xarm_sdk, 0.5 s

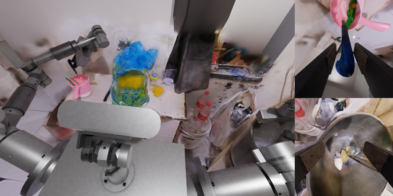R 378 -676 370, 32 -37 -87, -6 -93 37, 78. L 543 482 528, -1 71 -71, -84 -39 -38, 34. Camera -116 -74 982, 68 10 -72, 14 -99 0
right.set_servo_cartesian([378.0, -676.4, 369.8, 156.8, -18.7, 4.1])
right.set_gripper_position(850)
left.set_servo_cartesian([543.0, 482.5, 527.7, -151.7, 36.7, -47.1])
left.set_gripper_position(368)

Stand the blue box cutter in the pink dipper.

left.set_servo_cartesian([543.4, 500.3, 530.2, -154.4, 37.1, -46.7])
left.set_gripper_position(178)
